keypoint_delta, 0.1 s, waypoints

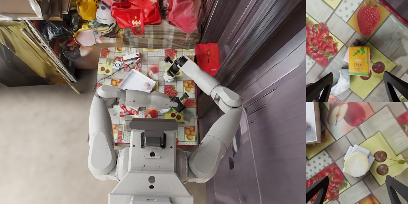R 154 1268 696, -28 94 20, 60 1 80, 89. L 194 1281 406, 26 94 21, 62 1 -78, 79. Camera 1416, 0 95 32, 100 0 0

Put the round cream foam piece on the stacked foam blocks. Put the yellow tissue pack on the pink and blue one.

R499500501500501496505499503 L499501500504499497498499504
